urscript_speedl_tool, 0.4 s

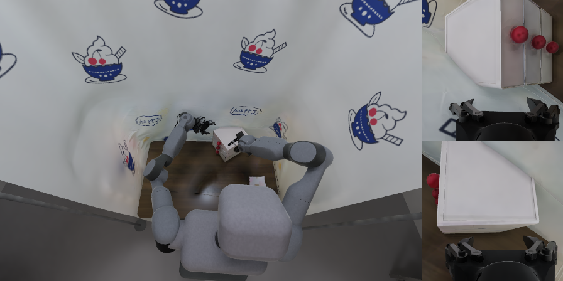R 230 1135 573, 7 91 41, 81 -30 50, 89. L 31 1154 718, 61 75 27, -64 66 -40, 89. Camera 1362, 1 88 47, 100 -2 0

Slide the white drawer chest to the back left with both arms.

speedl(in_tool([0.018, -0.028, 0.110, 0.01, 0.02, -0.01]), a=5) # right
rq_move(0) # right
speedl(in_tool([0.038, -0.001, 0.103, 0.01, 0.14, -0.02]), a=5) # left
rq_move(0) # left
